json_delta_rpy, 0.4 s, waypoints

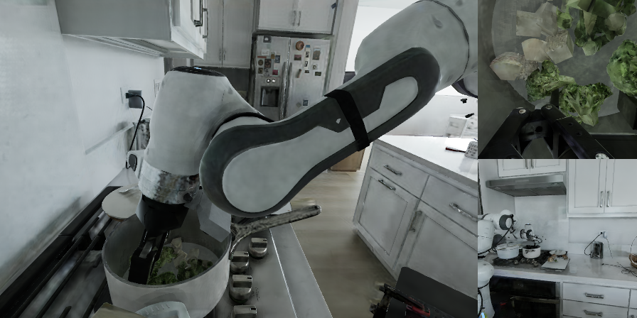R 540 445 76, 20 17 -96, -66 75 0, 62. Camera 225 584 408, 61 -71 -35, -75 -66 5

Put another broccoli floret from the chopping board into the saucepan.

{"arm": {"position": {"x": -0.1, "y": -2.0, "z": 0.9}, "rotation": {"roll": 0.0, "pitch": 0.1, "yaw": -0.1}, "grip": 0.70}}
